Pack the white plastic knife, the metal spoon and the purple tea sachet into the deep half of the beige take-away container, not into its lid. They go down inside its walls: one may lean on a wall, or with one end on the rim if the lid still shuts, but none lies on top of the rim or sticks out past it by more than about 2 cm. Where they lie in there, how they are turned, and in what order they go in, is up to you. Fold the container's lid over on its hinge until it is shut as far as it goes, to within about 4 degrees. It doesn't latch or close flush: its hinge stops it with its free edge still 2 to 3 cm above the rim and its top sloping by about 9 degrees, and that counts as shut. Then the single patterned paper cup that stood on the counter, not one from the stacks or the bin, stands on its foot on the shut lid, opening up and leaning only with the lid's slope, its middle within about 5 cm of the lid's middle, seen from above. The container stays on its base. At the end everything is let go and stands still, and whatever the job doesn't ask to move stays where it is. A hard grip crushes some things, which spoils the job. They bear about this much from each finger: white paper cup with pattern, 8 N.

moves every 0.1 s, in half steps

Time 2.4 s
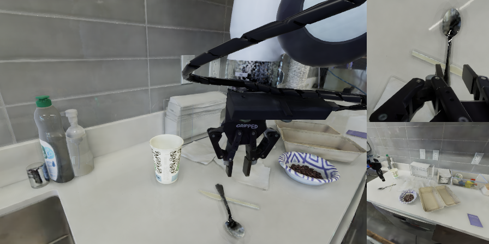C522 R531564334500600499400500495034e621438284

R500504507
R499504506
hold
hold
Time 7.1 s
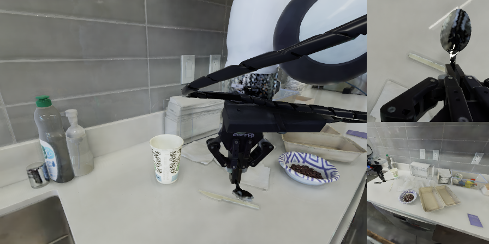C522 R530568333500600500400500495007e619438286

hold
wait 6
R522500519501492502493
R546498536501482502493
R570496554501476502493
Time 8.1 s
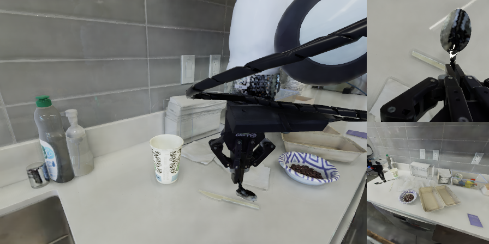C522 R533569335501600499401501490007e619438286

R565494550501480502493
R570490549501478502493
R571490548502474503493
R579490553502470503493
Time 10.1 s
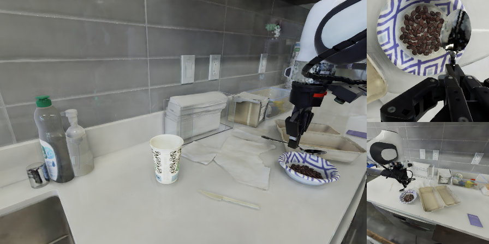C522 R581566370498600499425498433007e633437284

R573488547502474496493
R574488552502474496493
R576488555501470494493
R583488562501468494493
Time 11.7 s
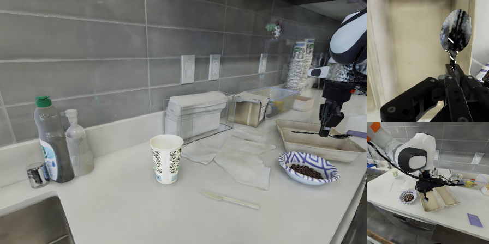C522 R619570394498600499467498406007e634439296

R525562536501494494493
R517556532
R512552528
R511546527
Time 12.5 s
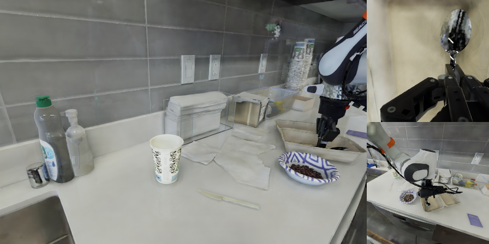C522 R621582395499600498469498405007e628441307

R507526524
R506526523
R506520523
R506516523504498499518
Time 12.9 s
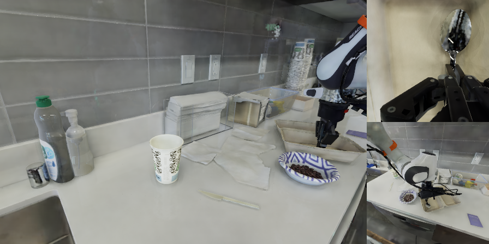C522 R622585395499600498469498405007e627442308

R505510521504498499518
R505508521504498499518
R505506521503498498509
R505506521
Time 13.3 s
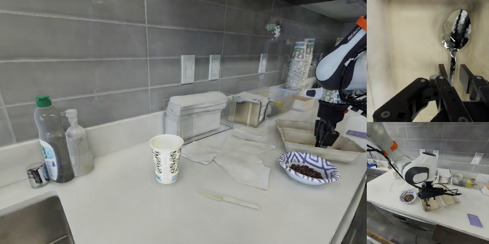C522 R622585396499600498469498405025e627442309

R505506518
R506506513
R504504507
R502502503
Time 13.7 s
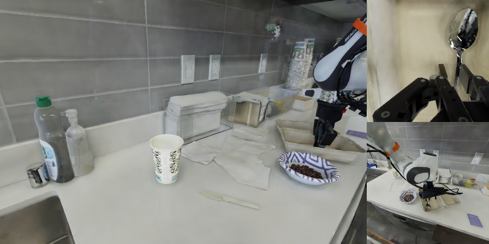C522 R622586398500600499470499405025e626443310

hold
hold
R501504497
R501502497
R501502497
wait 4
R501458497
R501412497
R481376486500502500511
R461350471501504502511
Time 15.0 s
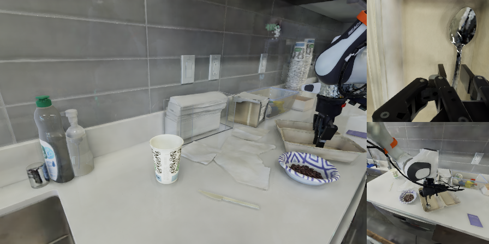C522 R621579399501600499471500404032e628442307

R439372452501506502509
R421404437
R415440427
R440466437
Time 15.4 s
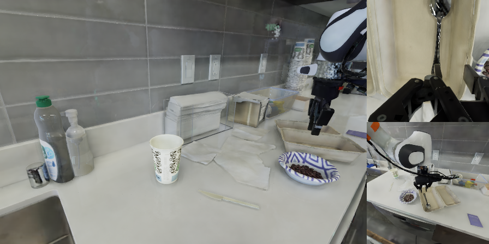C522 R610567395499600501471500404037e632439296

R443478437497506499500
R440480437497506499500
R430478432499506498500
R445476443
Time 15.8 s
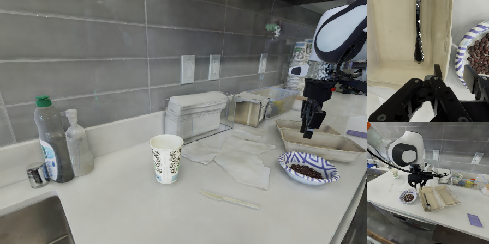C522 R600567389499600500470500405037e632438293

R444474442
R442474440499506498500
R432474435499506498500
R450474444
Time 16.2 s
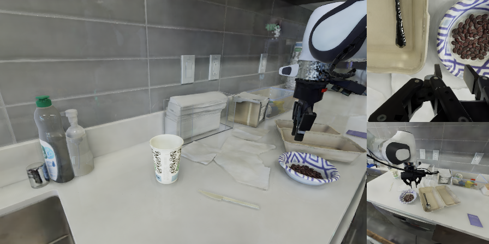C522 R589566383499600500470500405037e631438291

R446474442
R445474441500506500500
R433474434500508500500
R449476443500506500500
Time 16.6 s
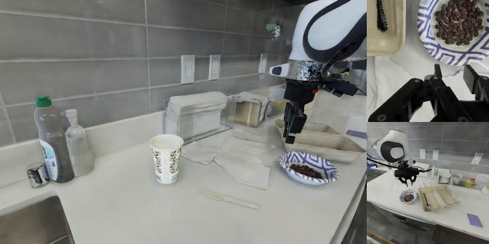C522 R580566377500600500469500405037e630438290

R445476443500506500500
R441476441498508501500
R430476436498508501500
R447476447498508501500
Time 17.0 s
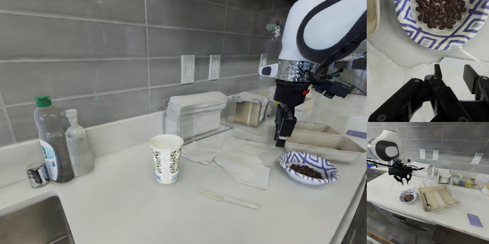C522 R570566371500600500469500405037e629438289

R444476446498508501500
R440474447498508501500
R427474443498508501500
R442474454499508498500
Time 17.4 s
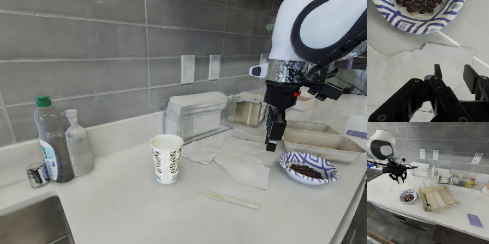C522 R561565365499600501469500405037e628438288

R440476454499508498500
R435478454497508499500
R425478450497508499500
R441480460496508498500
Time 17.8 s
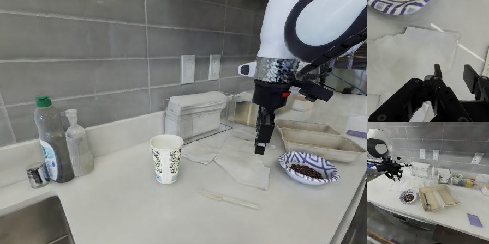C522 R552564359499600501468501405037e626438287

R439482457496508498500
R435482457496508498500
R430482453496508498500
R441482460498508497500
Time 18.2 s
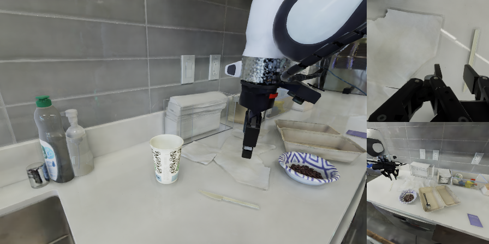C522 R541564353498600501467501405037e623438288

R448482463497508495500
R457482469497508495500
R462482473498506497500
R467482476498506497500
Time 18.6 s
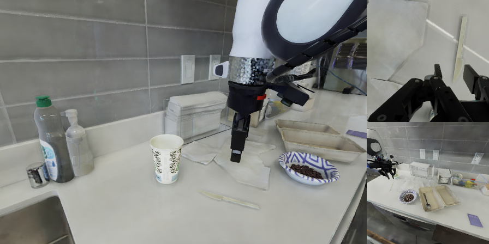C522 R534564349498600501467500406037e620439290

R473482477498506497500
R478480481498508497500
R480480482498508497500
R483480482498506497500
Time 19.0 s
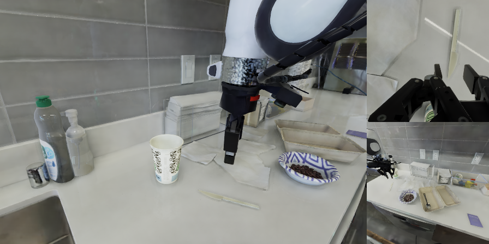C522 R530564347498600501467500406037e618439290

R485480481498506497500
R485480481498506497500
R490480485499506496500
R494480487498506494500
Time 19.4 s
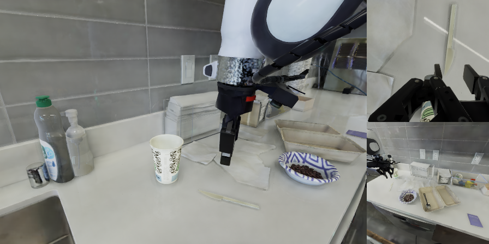C522 R528563346498600501467500406037e617439291

R500482490498506494500
R502482492499506496500
R503482493499506496500
R503480493499506496500
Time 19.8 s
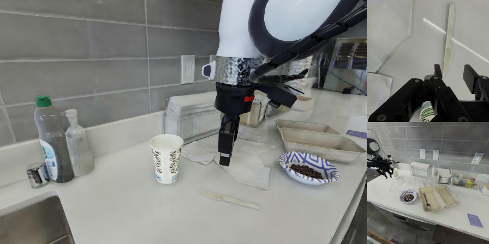C522 R527563345499600500466499406037e617439291

R504482495
R503484498
R507490500
R508492502
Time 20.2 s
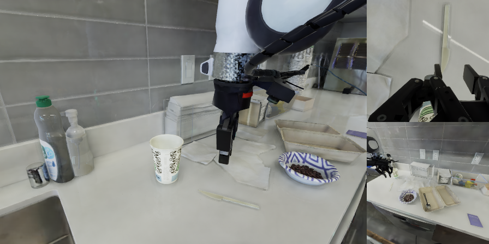C522 R527562345500600499464499407037e617439291

R509496503
R507498503
R506500501
R503502498
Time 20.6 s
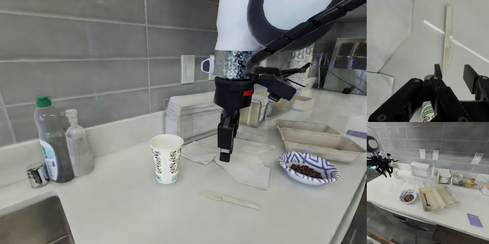C522 R527561345500600500464500407037e618439290

R503502498
R503504498
R503502498
hold
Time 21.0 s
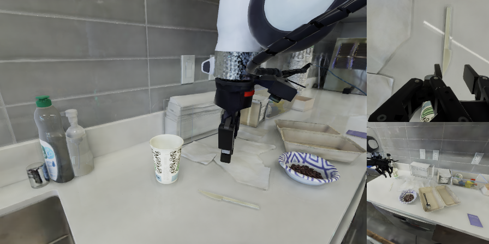C522 R528561345501600500464500407037e618439290

hold
hold
hold
hold
hold
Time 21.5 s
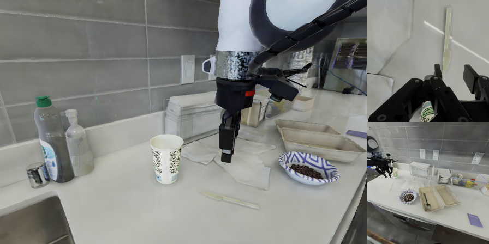C522 R528561345501600500464500407037e618439290

R504530495501500502488
R511558488501500502488
R513574484501500502490
R513590484
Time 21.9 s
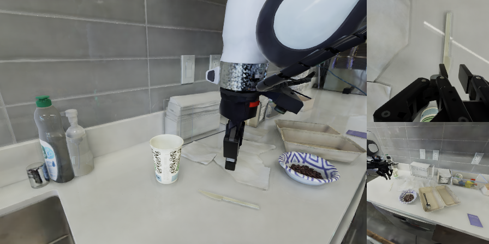C522 R531567343500600500464500407024e617439291

R507598486
R504592488
R498586494
R493578497
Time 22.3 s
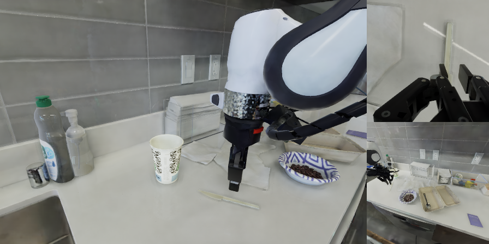C522 R533579341500600500464500407024e613440294

R491566501
R488556503
R488544503
R489534505
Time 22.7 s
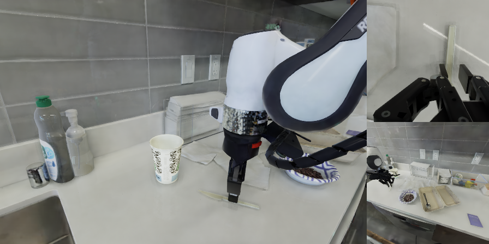C522 R533586340501600500464500407024e609442297

R489526505
R490520507
R490518507
R490516507
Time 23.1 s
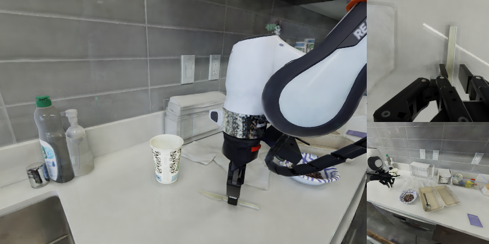C522 R533587340501600500464500407024e608443298

R490514507
R490514507
R490514507499502503476
R492512506498502501476
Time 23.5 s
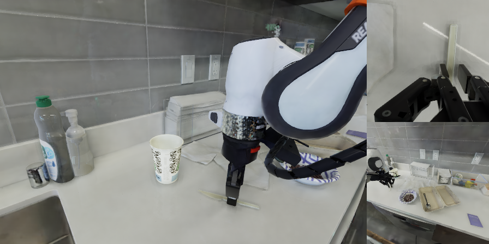C522 R533588340500600500464500407017e608443298

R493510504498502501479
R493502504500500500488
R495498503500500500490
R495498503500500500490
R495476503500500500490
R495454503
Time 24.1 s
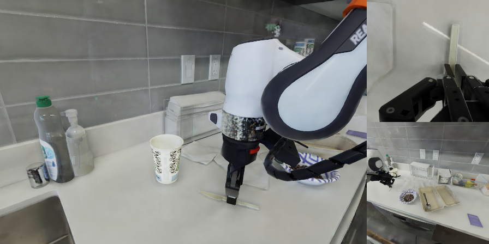C522 R532588340499600500464500407011e608443298

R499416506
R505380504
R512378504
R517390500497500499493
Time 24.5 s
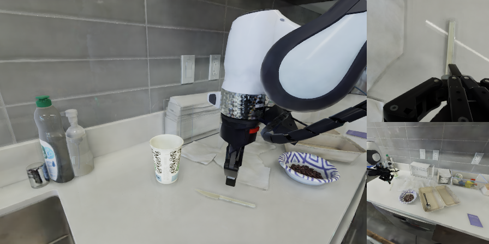C522 R531578342500600502464502407000e613441294

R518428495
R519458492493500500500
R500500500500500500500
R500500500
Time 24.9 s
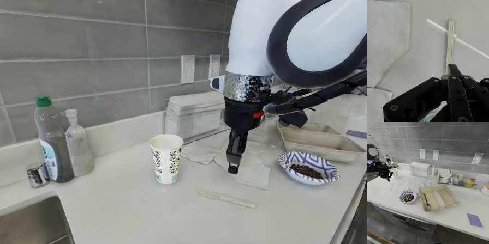C522 R532570343499600503462503407000e618439290

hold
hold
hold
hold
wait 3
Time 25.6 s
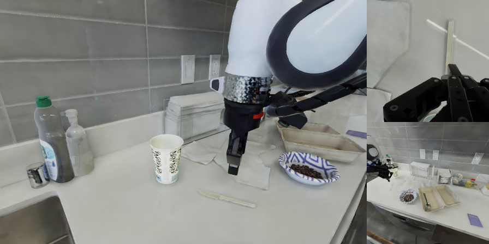C522 R532570343499600503463503407000e617439290

hold
hold
R494526499497500499524
R489556495496498501524
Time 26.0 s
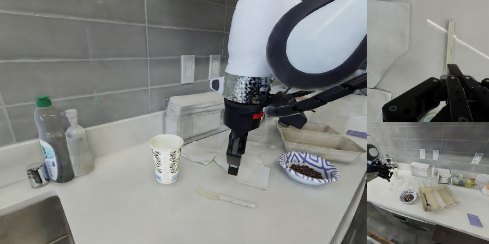C522 R532571343499600503463503407007e617439291

R487576492494496499522
R487586492494496499513
R491586494494496499500
R493570497
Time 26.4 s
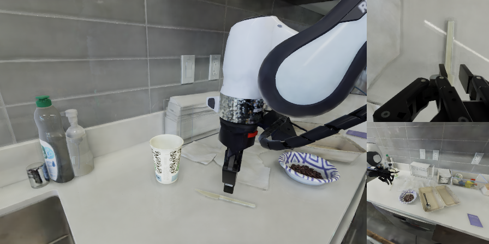C522 R531581342499600501464501407025e611442296

R496556501
R497540502
R498530504
R498520504
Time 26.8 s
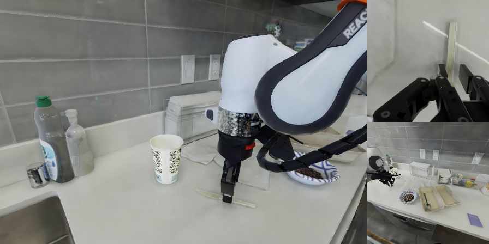C522 R530587341500600500464500407025e607443299

R498516504
R498512504
R498510504
R498508504
R498508504
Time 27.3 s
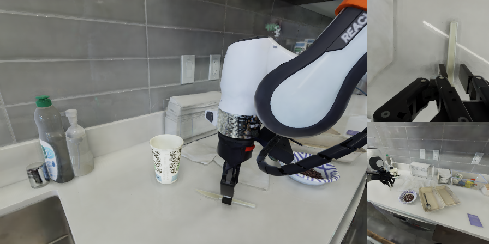C522 R530588341499600500464500407025e606444299

R498508504499500498475
R498508504499500498475
R499504503500500500478
R502504503499500498488
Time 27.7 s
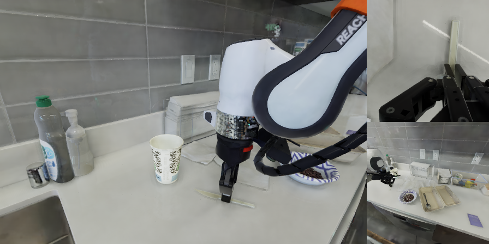C522 R530588342499600500464500407011e606444300

R503504501499500498490
R504504499499500498490
R503482498499500498490
R503460498
